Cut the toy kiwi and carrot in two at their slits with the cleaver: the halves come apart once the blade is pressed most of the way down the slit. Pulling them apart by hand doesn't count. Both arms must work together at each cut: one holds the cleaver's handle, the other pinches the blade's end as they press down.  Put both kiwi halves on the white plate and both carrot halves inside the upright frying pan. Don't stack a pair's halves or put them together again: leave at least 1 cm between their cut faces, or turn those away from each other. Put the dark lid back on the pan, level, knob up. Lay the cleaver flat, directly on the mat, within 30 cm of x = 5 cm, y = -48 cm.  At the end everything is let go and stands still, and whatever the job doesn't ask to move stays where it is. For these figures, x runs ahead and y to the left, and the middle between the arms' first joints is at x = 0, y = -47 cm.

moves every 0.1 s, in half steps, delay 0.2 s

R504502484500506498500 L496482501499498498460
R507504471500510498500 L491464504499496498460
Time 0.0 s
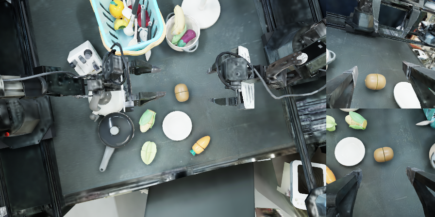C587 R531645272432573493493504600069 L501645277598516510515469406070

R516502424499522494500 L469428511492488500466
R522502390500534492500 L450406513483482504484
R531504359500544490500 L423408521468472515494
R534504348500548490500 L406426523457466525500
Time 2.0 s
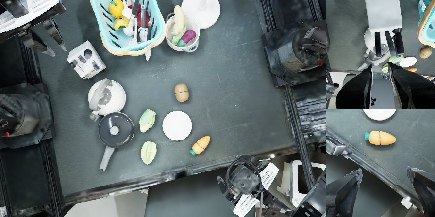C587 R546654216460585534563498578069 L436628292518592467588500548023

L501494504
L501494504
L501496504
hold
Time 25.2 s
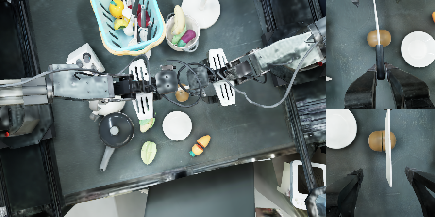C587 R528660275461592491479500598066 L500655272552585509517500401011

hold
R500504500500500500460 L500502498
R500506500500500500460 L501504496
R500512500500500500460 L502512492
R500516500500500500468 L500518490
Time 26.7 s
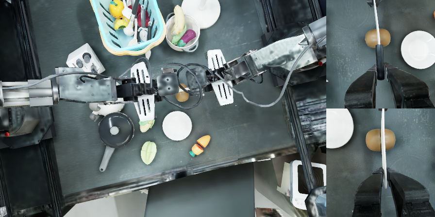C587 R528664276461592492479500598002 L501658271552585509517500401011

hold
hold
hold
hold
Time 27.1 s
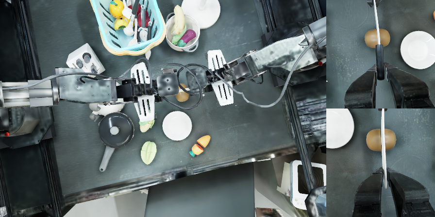C587 R528664275461592492479500598002 L501658271552585509517500401011

hold
hold
R500500500
R500502500 L498506500
R500504500 L500506500
R500506498 L500506498
R500504500 L498506500
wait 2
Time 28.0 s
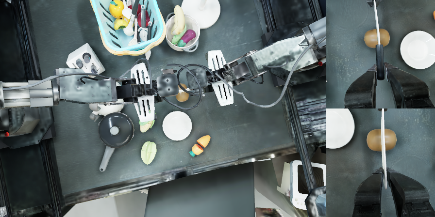C587 R528664275461592491479500598002 L501658270552585509517500401011

L498504500
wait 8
R500504502 L500502500
R500504502 L500502500
R500508502 L500506502
R500510500 L500510502
R502514500 L501514502
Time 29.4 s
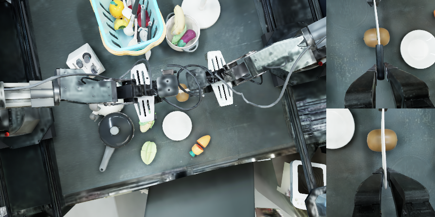C587 R528665275461592491479500598002 L500659270552585509517500401011

R502518500 L500518502
R500520500 L500520502
R502524500 L501520502
R500522502 L501522502
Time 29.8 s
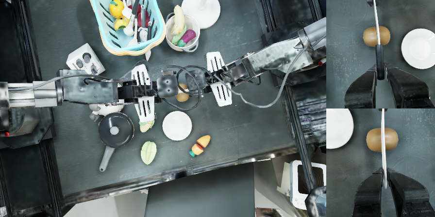C587 R528668275461592491479500598002 L500662270552585509517500401011

R500520500 L502518500
R502514500 L501514502
R502514500 L501512502
R502516500 L501512502
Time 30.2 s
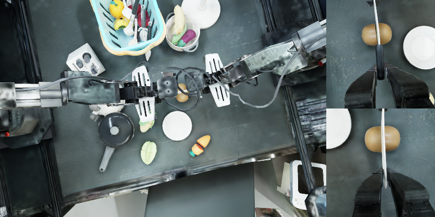C587 R528671275461592492479500598002 L500666270552585509517500401011

R500514500 L500512500
R500512500 L500510500
R502512500 L502510500
R502508500 L501506502
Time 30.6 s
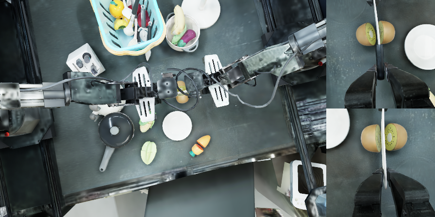C587 R528673275461592492479500598002 L500668270552585509517500401011

R502504500
hold
hold
hold
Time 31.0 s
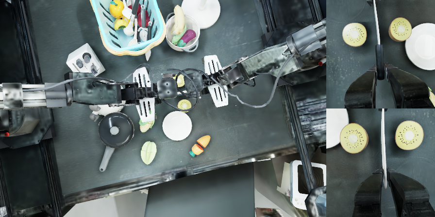C587 R528674275461592492479500598002 L500669270552585509517500401011

hold
hold
hold
hold
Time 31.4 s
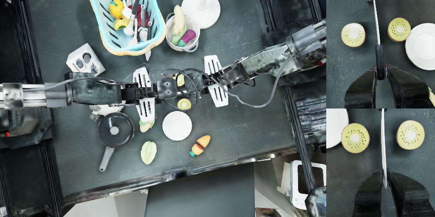C587 R528674275461592492479500598002 L500669270552585509517500401011

R500500500500500500540
R502500500500500500540
R506480501500500500540 L502486500
R514462503500500500531 L502476500
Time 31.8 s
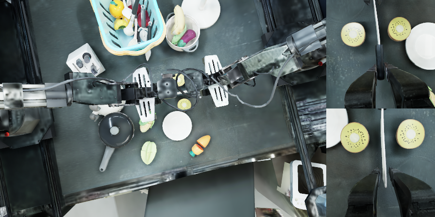C587 R528674275461592492480500598022 L500669270552585509517500401011

R532416505500498502517 L504452501
R544384506500498502507 L508428502
R548386480500488500500 L512422501501502494490
R545402451502476499500 L514430503501502494490
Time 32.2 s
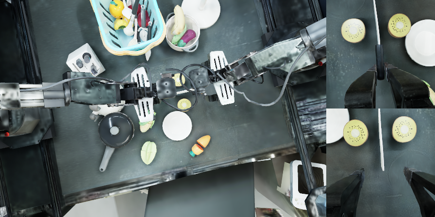C587 R532666277462592492481500598062 L499667270549587509517500402011

R524444401503458495500 L514450503503502495490
R508478364504448493500 L517464506503502495490
R487514347504442491500 L542472524515504495490
R474532342506440491500 L564474544527506498490
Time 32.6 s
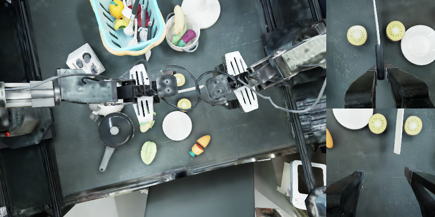C587 R539653267466593488465499594062 L499660270549587509517500401011

R464542348504444493500 L596482574545510502490
R461546353504448493500 L618486592556512505490
R468534383501460494500 L628498600563514505490
R476524412501470496500 L630504601565514505490
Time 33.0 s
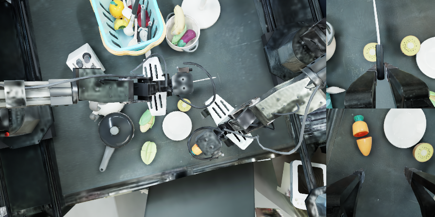C587 R534661238479596481432499573062 L512659282547584526511523403011

R483506449498482500500 L612520584555512503490
R490494471498492501500 L591532567543508500490
R495488485 L558530541527504498490
R497488487 L534524520515502497490
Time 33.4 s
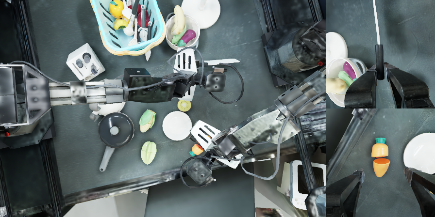C587 R531665229484597480424501565062 L529665295546576547503551414011

R496488489 L520506509505500495490
R496488489 L516496504503500495490
R498490489 L514484501502500492490
R499494494 L514482501501502494490
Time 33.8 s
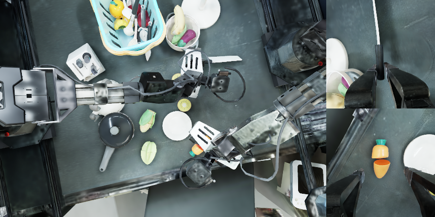C587 R531665228484597480424501565062 L533673299545572552501558419011

R500496498 L512482501
R499496498 L510480500
L510480500
L510480500
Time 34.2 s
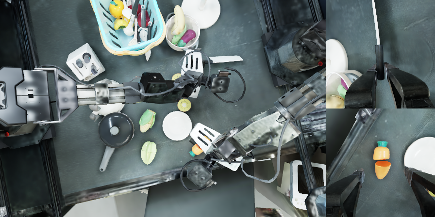C587 R531664227484596479423500564062 L533673299546572552501558419011

L510480500
L508482502
L504486501
L501488502
L502490500
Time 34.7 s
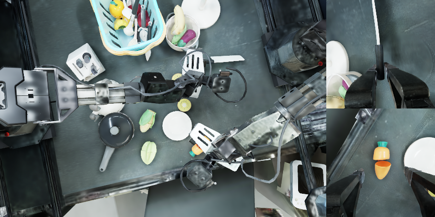C587 R531664227484596479423500564062 L534672299547571552501558419011

L502490500
L502490499
L502492500
L501494502
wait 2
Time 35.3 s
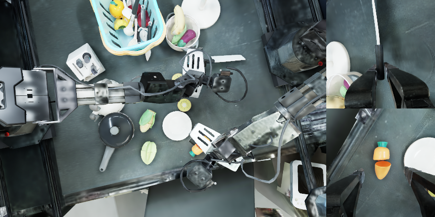C587 R531664227484596479423500564062 L535671299547571552502558419011

hold
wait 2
L500500500500500500540
L500502500500500500540
L500500500500500500540
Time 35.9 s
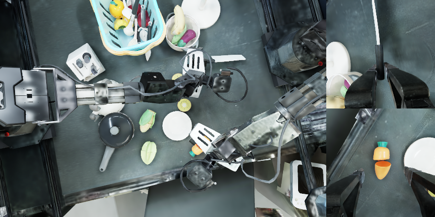C587 R531664227484596479423500564062 L535671299547571552502559419019

L500500502500498500531
L500500498500500500517
L500500500500500500507
hold
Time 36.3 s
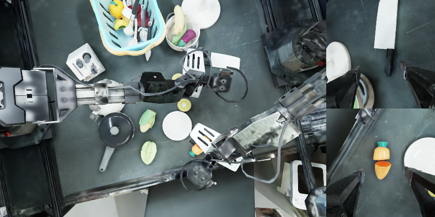C587 R531664227484596479423501564062 L535671299547571552502559419068

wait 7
L498500500
L493492494
L490488489
L482482481
L476482478
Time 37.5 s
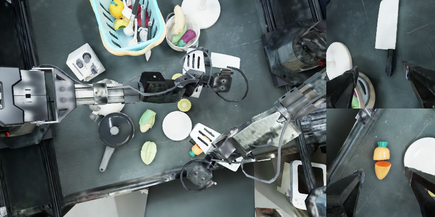C587 R531664227483596479423501564062 L535670299548570553502559419068

L468476470
L460476468495500503500
L435476452489504510500
L412478438484508517500
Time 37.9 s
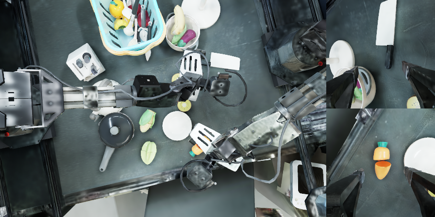C587 R531664227483596479423501564062 L531663295548570552502558419068

L389484420476512521500
L373490410472514524500
L364500404469514526500
L362504404469514528500
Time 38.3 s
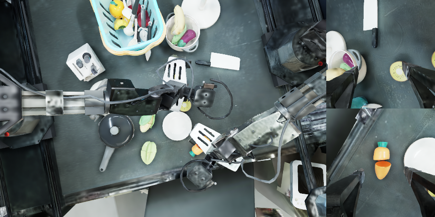C587 R531664227483596479423501564062 L517658284545579542492550414068

L361508403468514530500
L361510401468514530500
L361512401470514530500
L361514401470514530500
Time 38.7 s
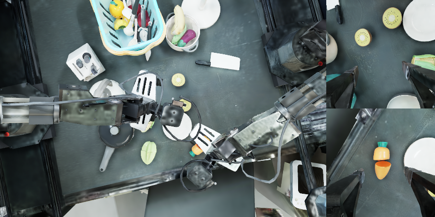C587 R531664227483596479423501564062 L492654265536591520476529408068

L364516406470514530500
L369516411472514530500
L397518432478510526500
L423520451485508521500
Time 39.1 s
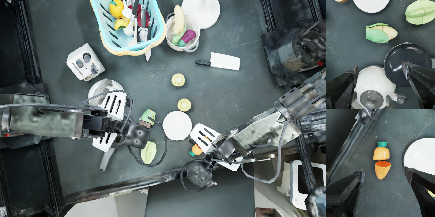C587 R531664227483596479423501564062 L470652249525597501464510407068

L455522473492504515500
L474524488497502512500
L485524494500502510500
L488524497500502510500
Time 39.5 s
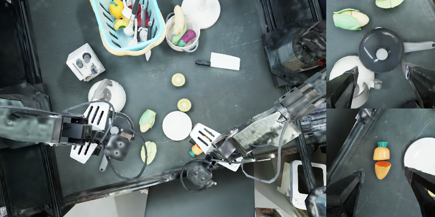C587 R531664227483596479423501564062 L462651243520598494461502408068

L488524497500502510500
L488524497500500508500
L490522498500500508500
L495514497
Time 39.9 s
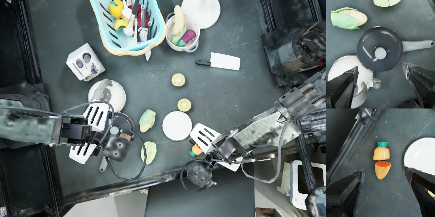C587 R531664227483596479423501564062 L461652243518598493461501408068

L498508500
L498504501
hold
hold
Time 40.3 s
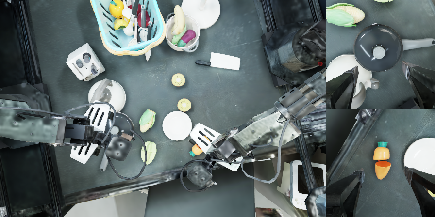C587 R531664227483596479423501564062 L460654242516598493461500408068

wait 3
R500504498 L500504500500504500485
R500510498 L502508500500510500485
R499522498500504500500 L504516499500520500491
R499534496500508498500 L506520499500526500500
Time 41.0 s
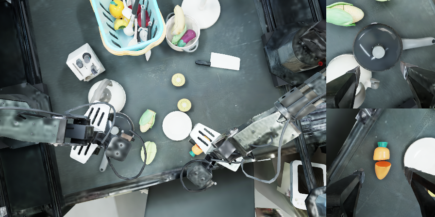C587 R531664227483596479423500564062 L460654242515599493459500409059

R499548494502506499500 L506526501499528498500
R499556496503504497500 L507528504499526498500
R501558496 L507534504498516500500
R499558498 L508536502500508500500
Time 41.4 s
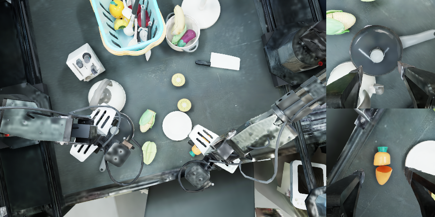C587 R529668225481596478425500566062 L460659241514599490441500419055

R500554498 L508536502
R499550498 L508534502
R500540498 L506526499
R502532500 L504518499
